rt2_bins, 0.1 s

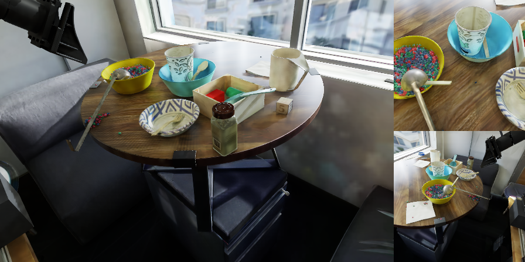R 325 5 191, 76 6 -65, 5 -100 -3, 46. Camera 157 -583 367, 51 61 -61, 71 -69 -11

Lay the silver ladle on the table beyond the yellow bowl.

0 126 130 119 130 120 136 96
